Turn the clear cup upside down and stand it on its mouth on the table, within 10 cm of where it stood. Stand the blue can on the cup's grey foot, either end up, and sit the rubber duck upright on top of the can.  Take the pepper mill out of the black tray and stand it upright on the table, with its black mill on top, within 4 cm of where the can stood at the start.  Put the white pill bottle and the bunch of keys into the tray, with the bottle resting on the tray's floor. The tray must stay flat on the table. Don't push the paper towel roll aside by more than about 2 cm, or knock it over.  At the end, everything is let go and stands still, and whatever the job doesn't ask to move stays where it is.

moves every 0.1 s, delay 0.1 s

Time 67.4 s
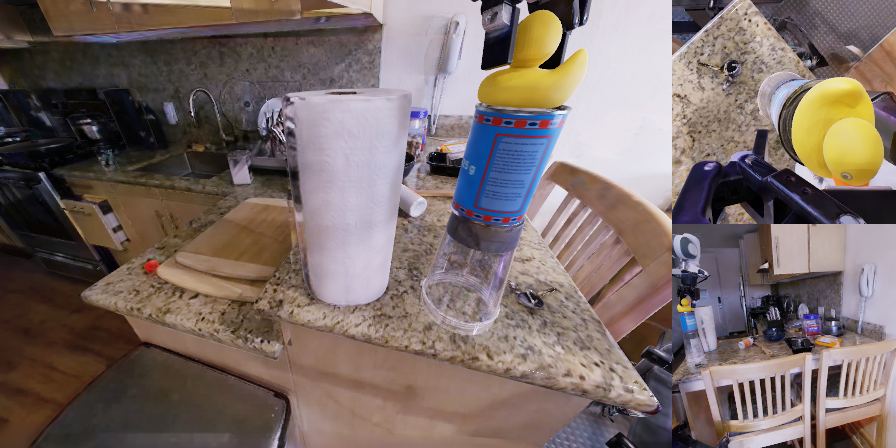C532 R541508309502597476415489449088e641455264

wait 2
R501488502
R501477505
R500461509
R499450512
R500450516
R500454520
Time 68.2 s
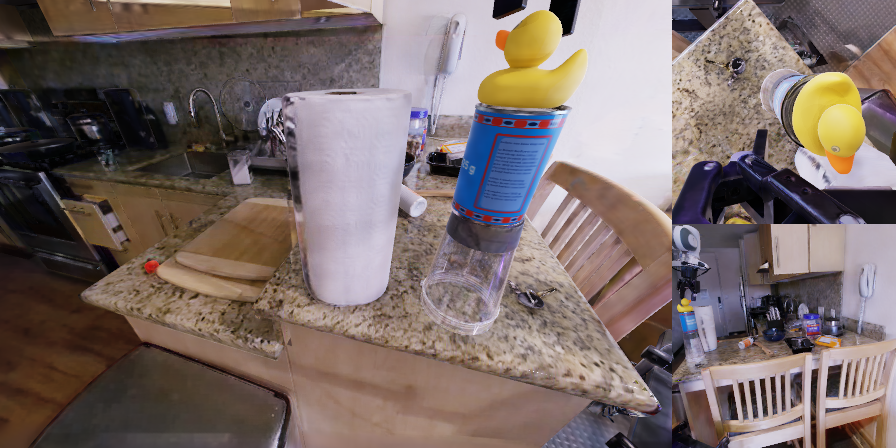C532 R542498311502597477415489448088e639456266

R504469526500500499500
R507482531
R512497536500499500489
R516507538501497501489
R519513539501496502491
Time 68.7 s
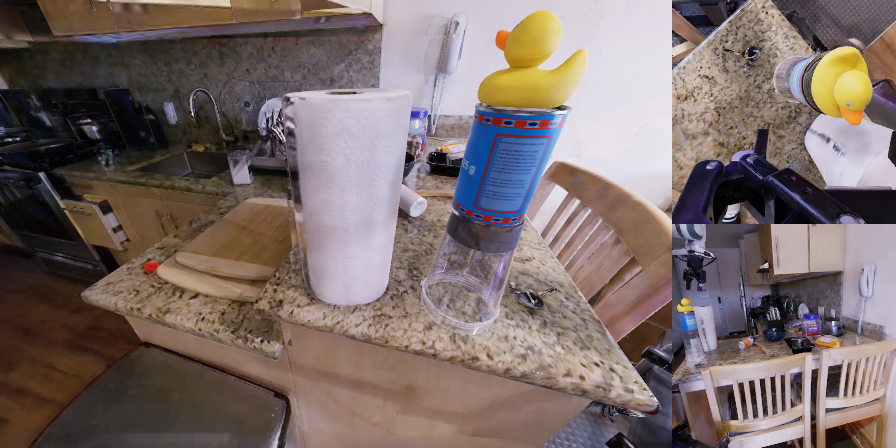C532 R545488322502597478415490449082e635458272

R521514539502496502500
R521516538502496503500
R520518539503496503500
R519519539503496504500
R519520539504496504500
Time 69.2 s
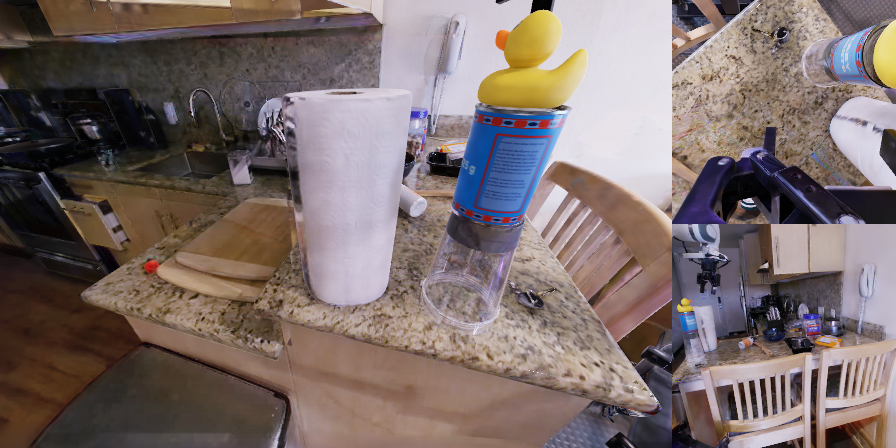C532 R554493337502598479417490445077e636458275

R520520539504495504500
R520520538504495504500
R520520538504495504500
R520520539505495504500
R520521539505495505500
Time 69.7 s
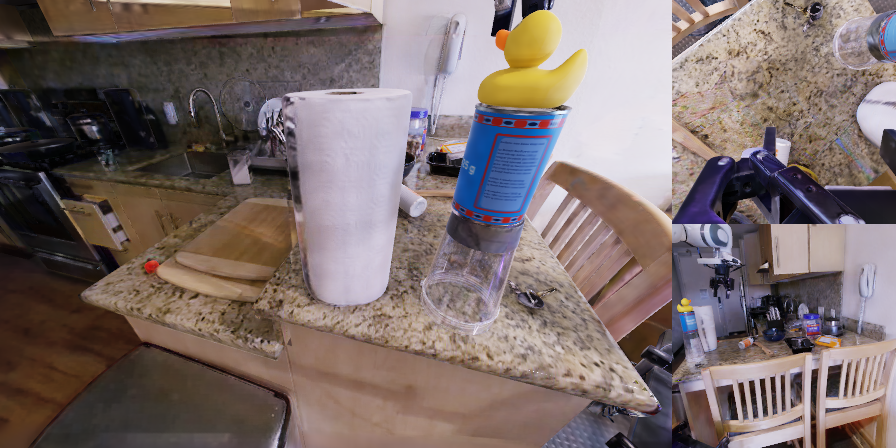C532 R562499351499598482420489441077e638458277

R520521539505494505500
R520521539505494505500
R520521539505494505500
R519521540506494505500
R519521540506494505500
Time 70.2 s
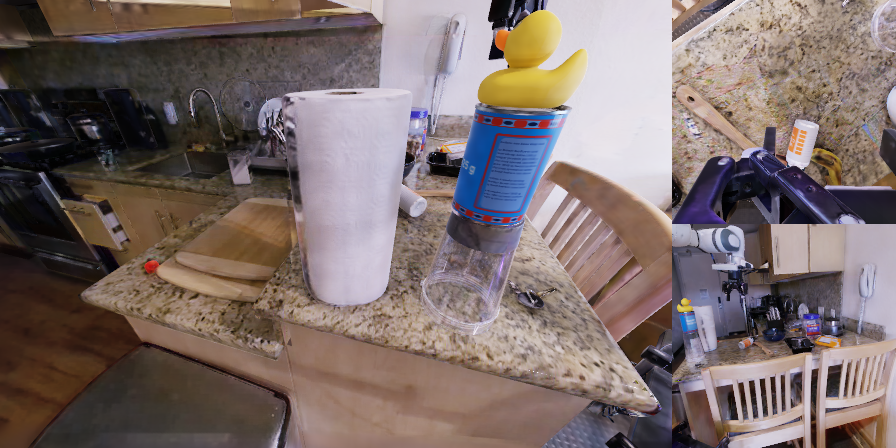C532 R570506366496599487424488436077e640459279

R519521540506493505500
R519521540506493505500
R519521539506493505500
R519522539507493506500
R518522538507493506500
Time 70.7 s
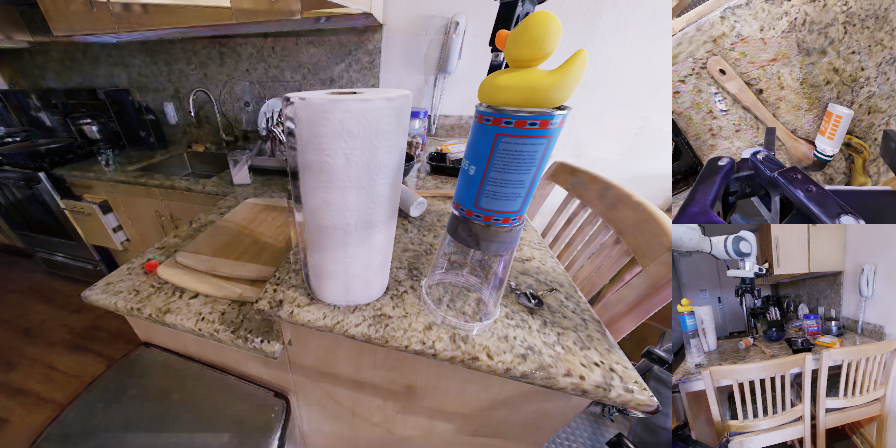C532 R578512381492599492429489430077e641460283

R518522537506493507500
R518523536506493507500
R517523536506493508500
R517523536506493508500
R517523535506493508500
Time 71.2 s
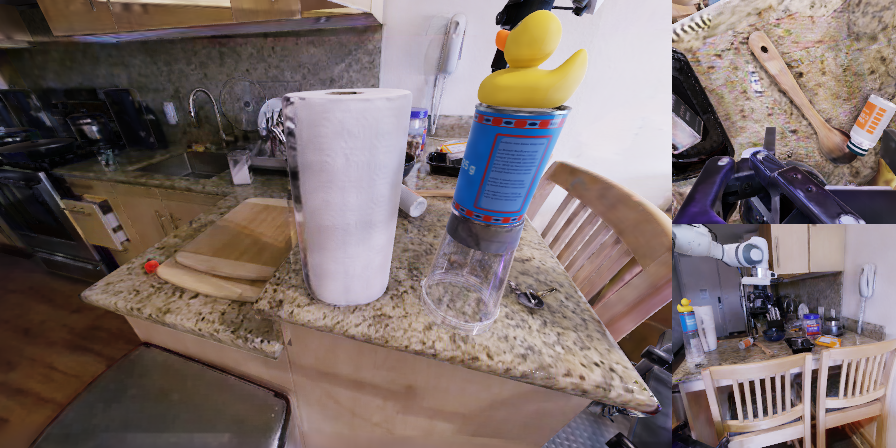C532 R586520396488599498435491424077e642461287

R518523535506493508500
R518524534506493508500
R518524534506493508500
R518525534506493508500
R519525534506493507500
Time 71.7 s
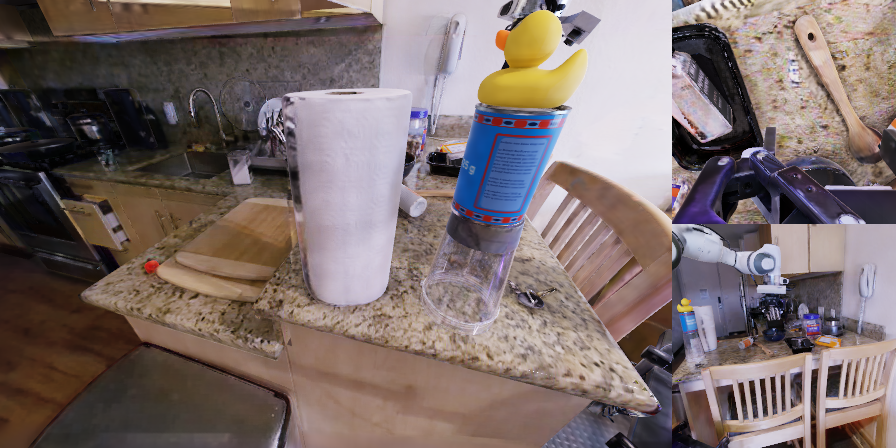C532 R595529409482598503443492418077e643463292

R519525534507493507500
R520525534507493507500
R520525534507494508500
R520525534507494508500
R521525535507494507500
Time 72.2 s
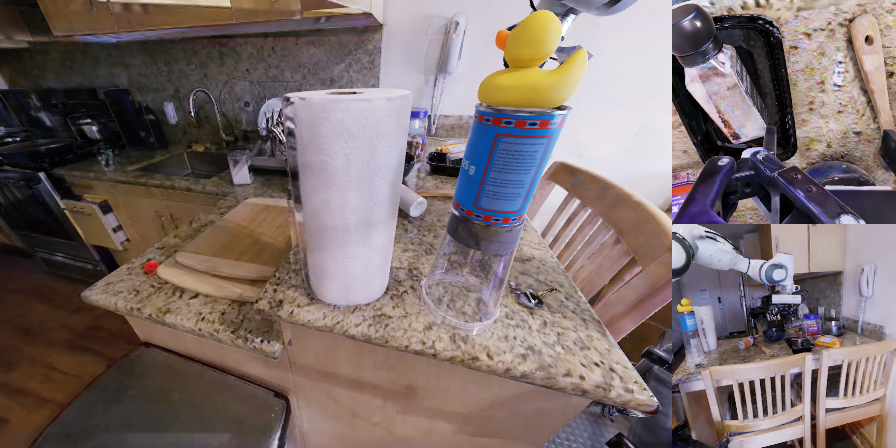C532 R604538420476597507450494413077e645467298

R521524535507494507500
R519522535507494506500
R512515529506495505500
R509513527506496505500
R506510525506496505500
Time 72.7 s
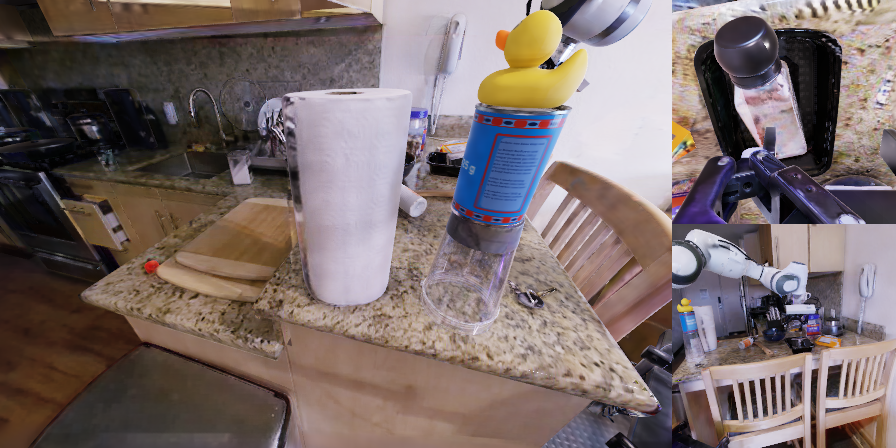C532 R613548430470595510457496410077e647471305

R506509523506497505500
R506508521506497504500
R503505517505498504500
R501503515504499504500
R500502514504499504500
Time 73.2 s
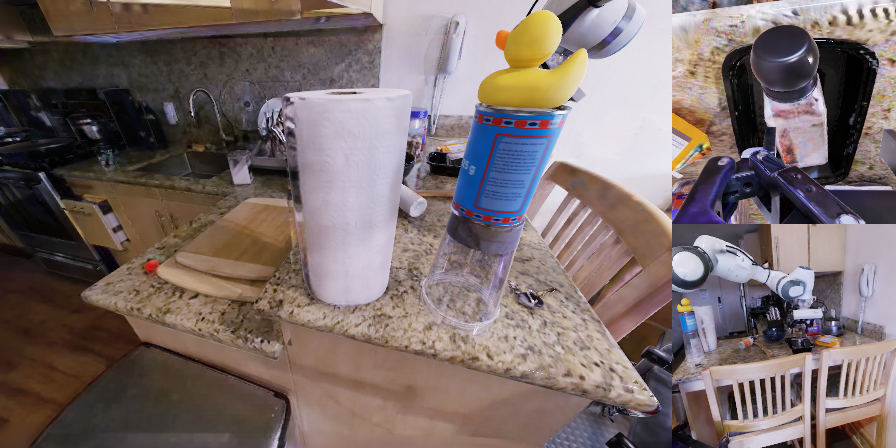C532 R617552435467594511460497408077e649474309

R500502514504499503500
R501503514504499503500
R500503514504499503500
R500503514504499504500
R499501512504499503500
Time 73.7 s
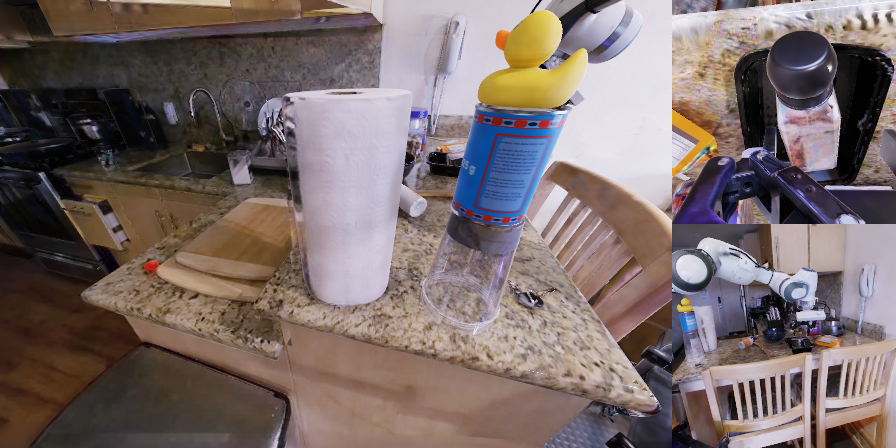C532 R618554438466593512462498408077e649476311

R498500510504500503500
R496498508504500503500
R495497507503500503500
R496497506503500502500
R496498506503500502500
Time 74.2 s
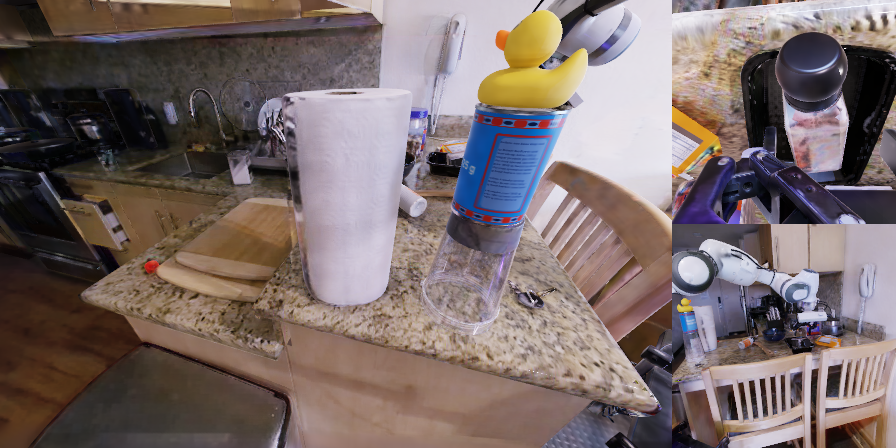C532 R619554439465593513463499407077e650476312

R497499505503500502500
R498500503
hold
hold
hold
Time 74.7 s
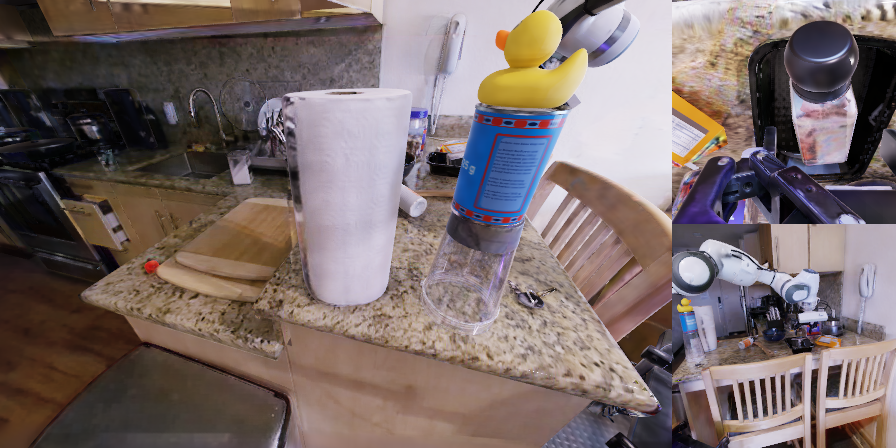C532 R618554441463592515463500407077e650477312

hold
R500501498
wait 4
R500498499
R500498499
R499499499500497500500
R499500499500494500500
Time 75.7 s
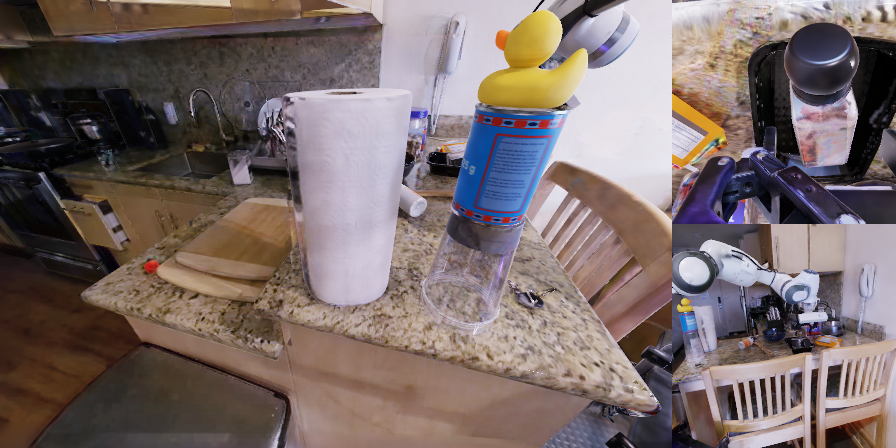C532 R618554441463592515463500407077e650477312

R498503499501489500500
R497505500501486500500
R494511500500487501500
R493517501499489501500
R492522503498492501500
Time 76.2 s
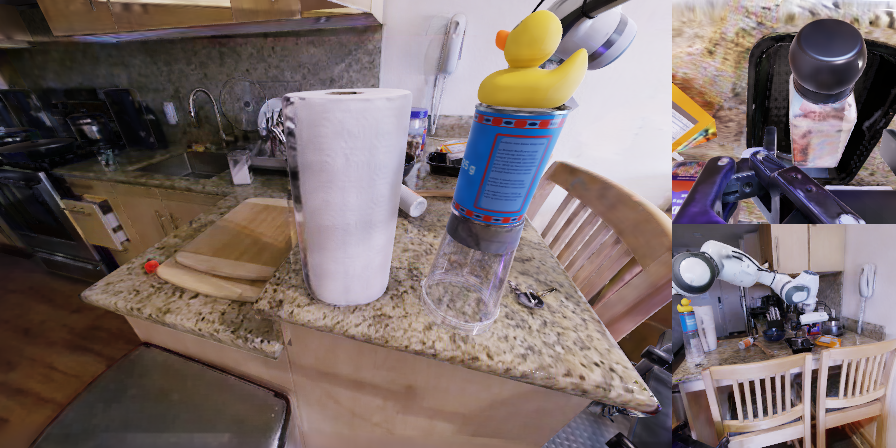C532 R617556440462592514474504403077e649477313

R491525505498495501500
R491524507498497501500
R491522509
R492518511
R493515511
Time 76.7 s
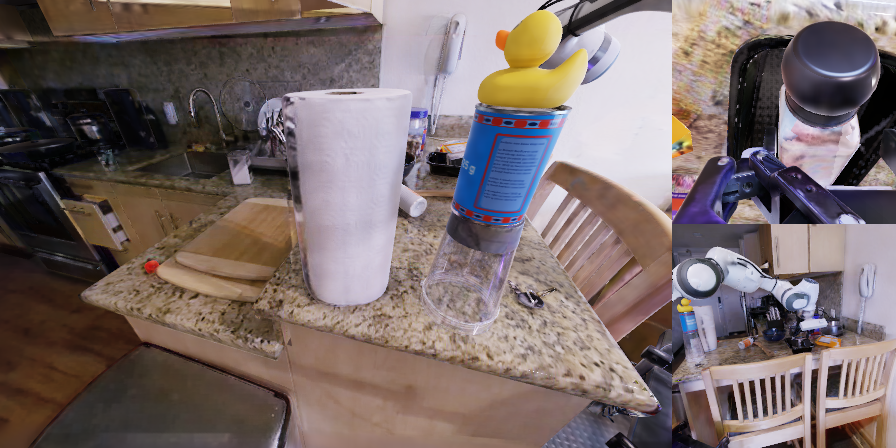C532 R613564439462592510480502402077e649480315

R494512511
R495509510
R496506509
R497504509
R498502509
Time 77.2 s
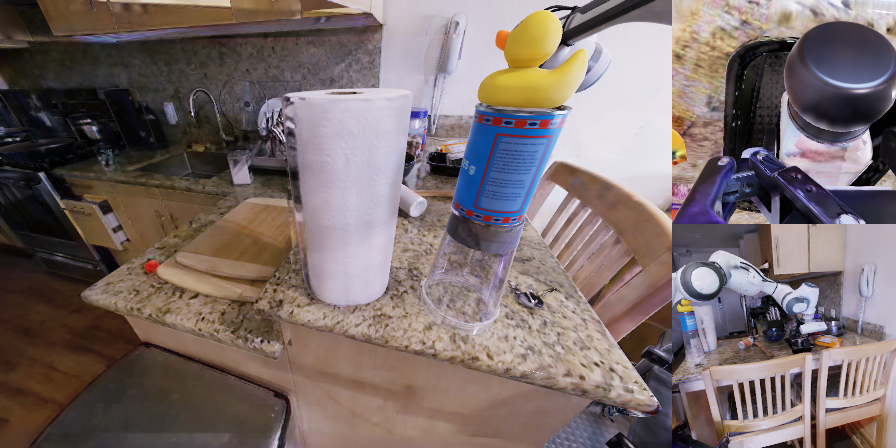C532 R612568440461592510480502402077e648482317

R498501509
R498501509500500501460
R498502508500500501460
R498502507500500500460
R499502504500500500460
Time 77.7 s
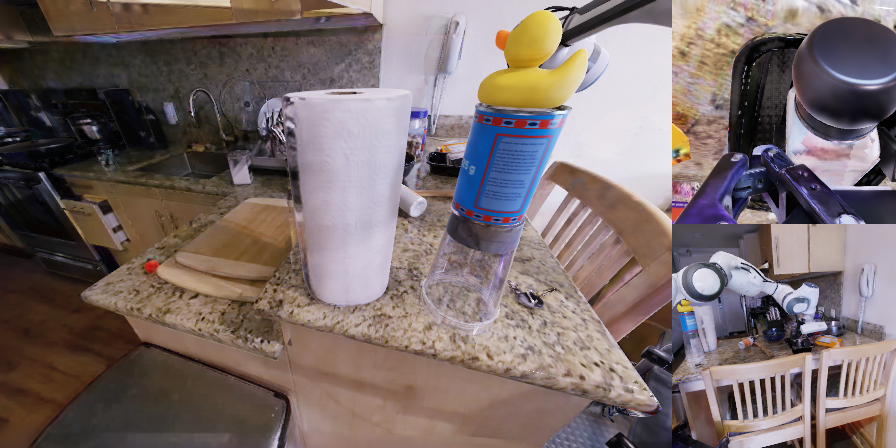C532 R612568441461592510480503402061e648482317

R500501502499500500460
R500501500499500500460
R500501498499500500460
R501501497
R501501496
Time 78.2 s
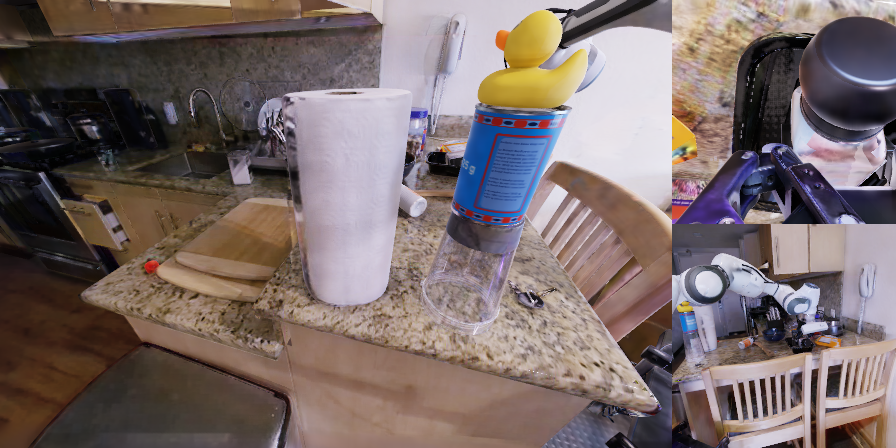C532 R611568443461591511480503402056e648484319

R501501496
R501501496
R501494496
R501488496
R501472496
R501457497
R501446497
R503441496
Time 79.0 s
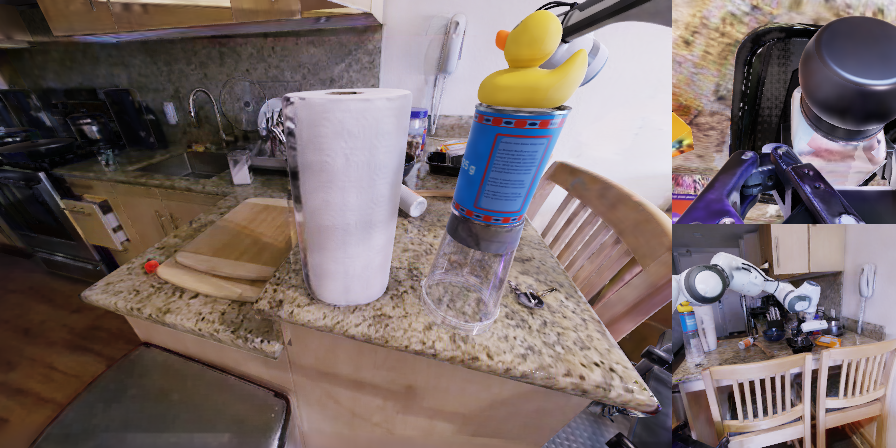C532 R611564442460591509480501402056e648483318

R504454496
R505469497
R505483498
R505491498
R504492498
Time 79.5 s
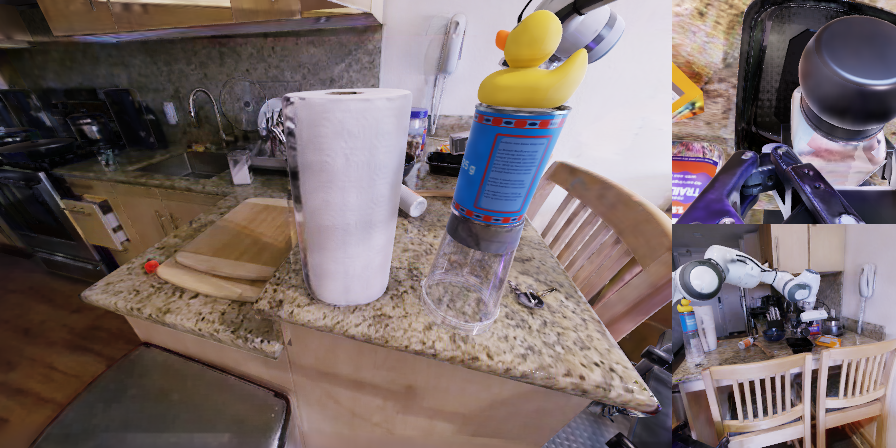C532 R610553442459591509480501402056e649481316

R504492499
R503492499
R502492499
R501494499
R501497498
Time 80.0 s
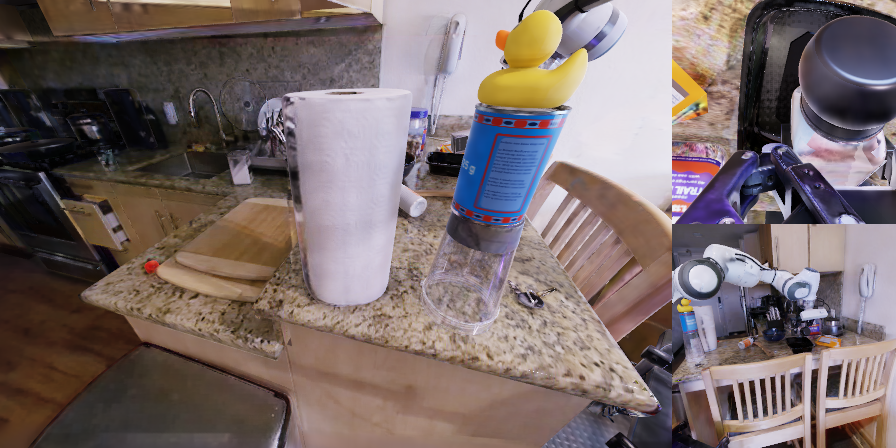C532 R611552442461591510480502402056e649480316

R500500498
R500502498
R500503498
R500503498
R500502499
hold
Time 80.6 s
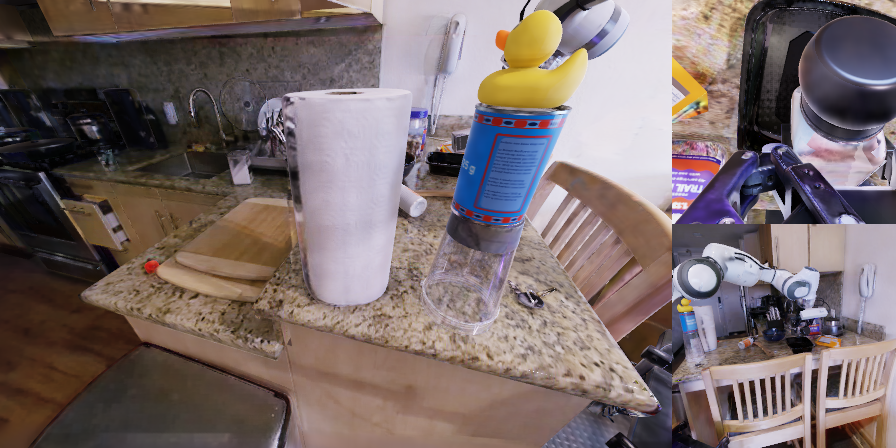C532 R612551441461592510480502402056e649480315

hold
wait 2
R497495493497503498490
R495491485494507496490
R492485473489512493490
R489480465486516492490
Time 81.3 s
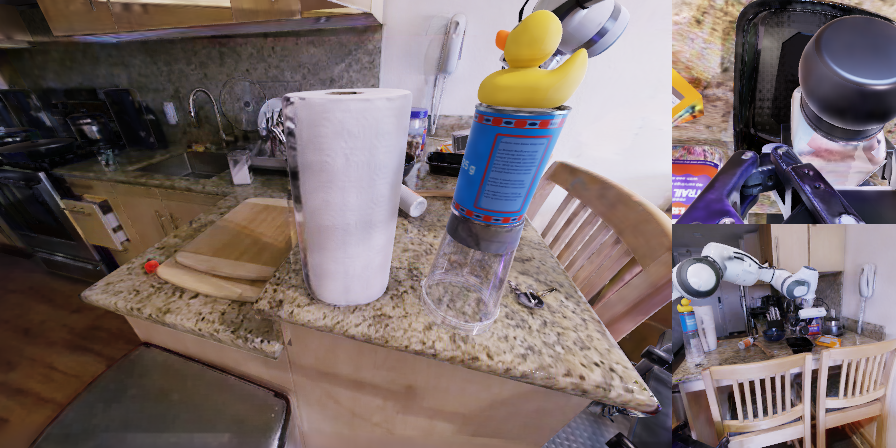C532 R611550439463593508476499403056e648479314

R488478459484518490490
R489478457483519490490
R491481456483519490490
R492482457483519490490
R493484458483519489490
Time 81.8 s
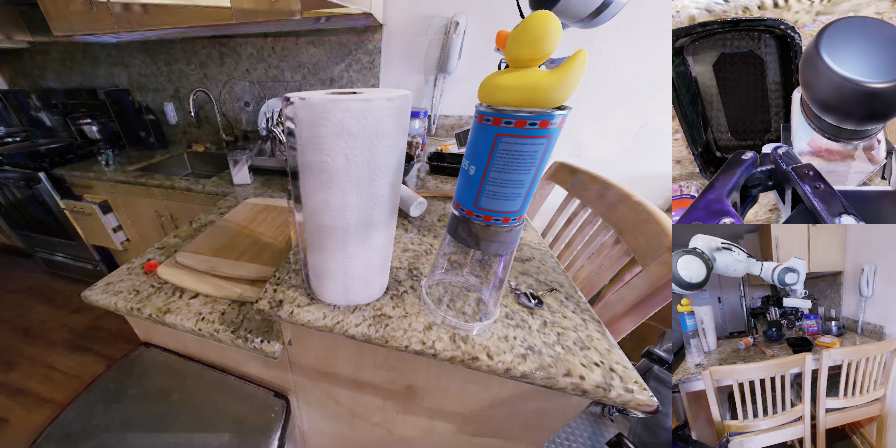C532 R606542424475597495454484412056e644475309

R493485459483520489490
R492485460483520489490
R492485460484519489490
R492486461484519489490
R492487461484519489490
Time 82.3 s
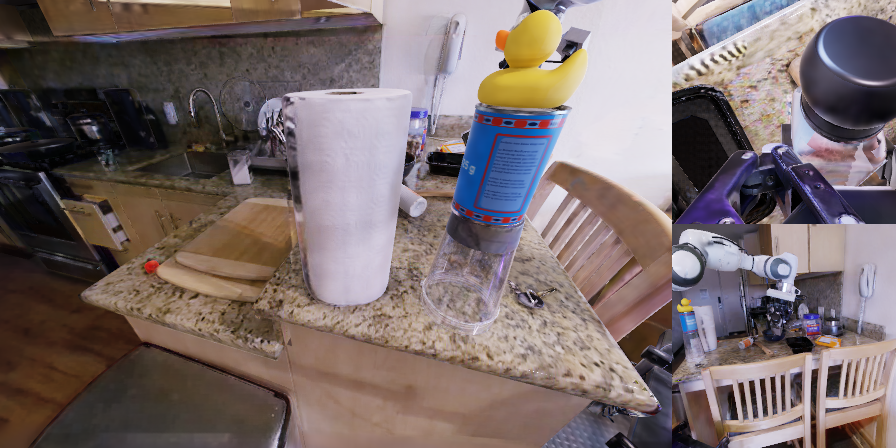C532 R602536406484596478432473431056e642472305

R491490462484519489490
R491493462484519489490
R489497464483519489490
R487499465483519490490
R484502466483520490490
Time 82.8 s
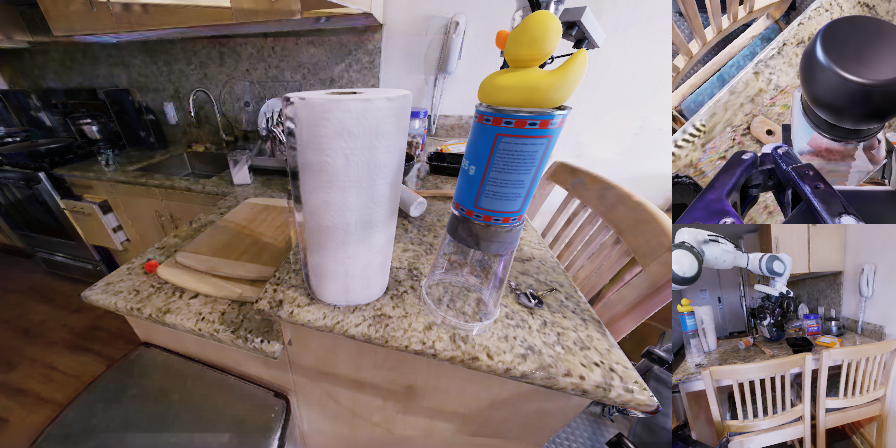C532 R600534390491592461415472456056e640471304

R480505468483520491490
R478510469482520491490
R476514470482520492490
R474518472481520492490
R473520473481520492490
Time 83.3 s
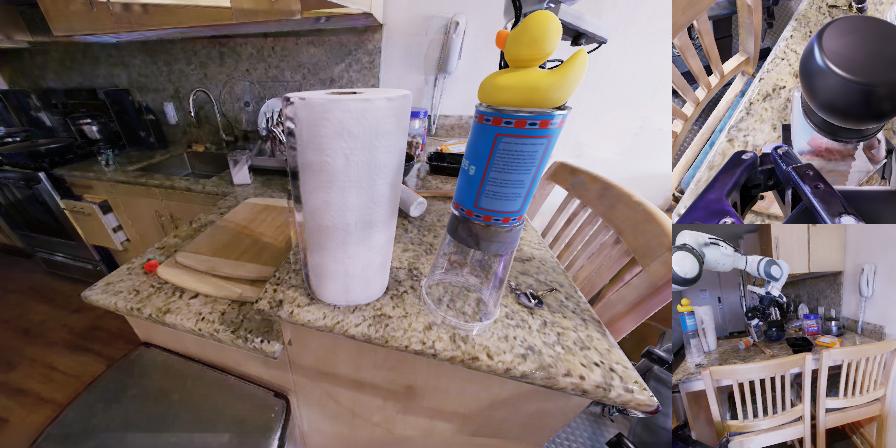C532 R594535377491583445404479483056e638472304

R471522475481520491490
R469523477481520491490
R468525479482520491490
R468526481482520491490
R471528485484517493490
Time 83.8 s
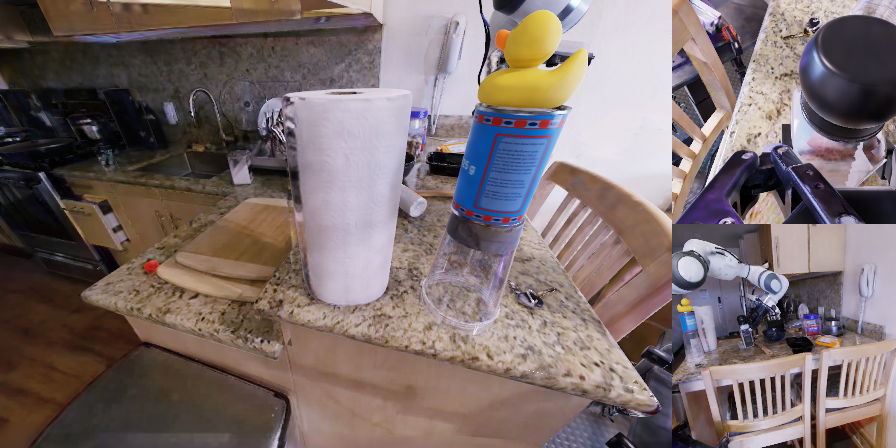C532 R585543367485571431401490511056e635475306

R475527490487514495490
R481521495491510497490
R486520500495507499490
R488518503497505500490
R489518505499505501490
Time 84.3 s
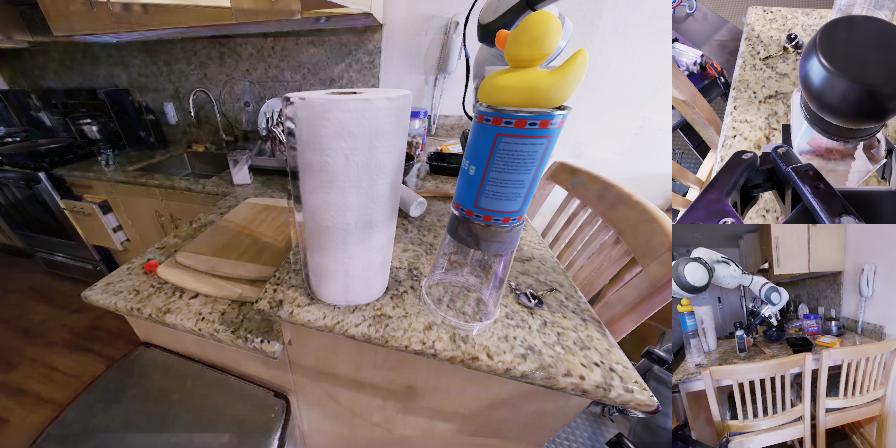C532 R580551362482563424403500523056e633478309

R489517505499504501490
R489516506500504501490
R489515506500503502490
R490514506500503502490
R490514506500503502490
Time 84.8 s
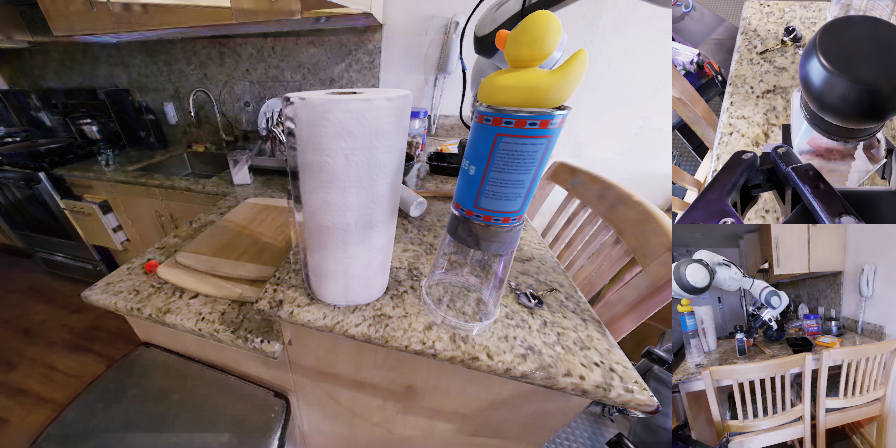C532 R579555362481562424403501525056e633479309

R491514506500503502490
R491512506500502502490
R491509506500502502490
R490507506500502503524
R491506506500502503524
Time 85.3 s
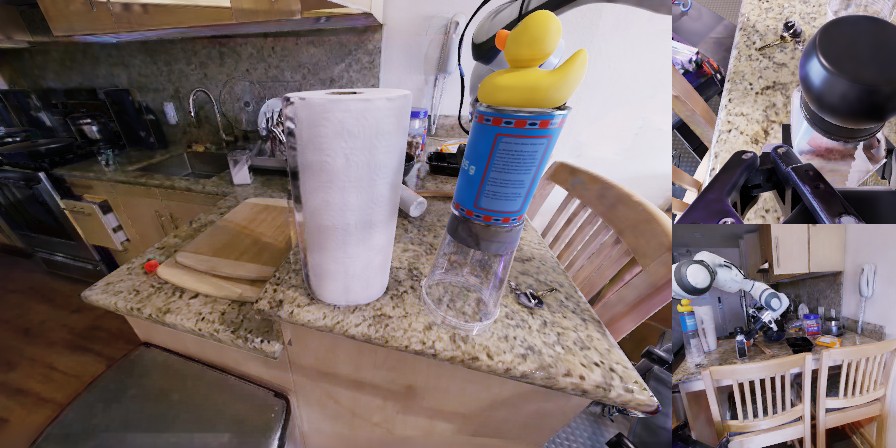C532 R579558362481562424403502525056e632479310

R491506506500502503524
R491506506500502503518
R493507506501502502509
R495507505
R497505504
